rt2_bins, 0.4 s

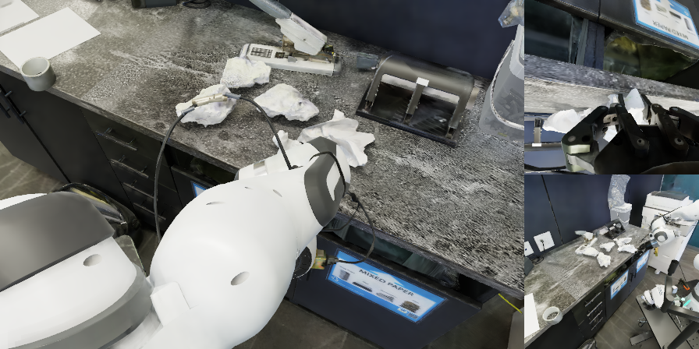R 565 169 23, 43 63 -65, -83 56 0, 29. Camera 284 -221 757, 27 51 -81, 88 -47 0

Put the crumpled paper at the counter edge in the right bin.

0 128 116 158 129 128 128 254
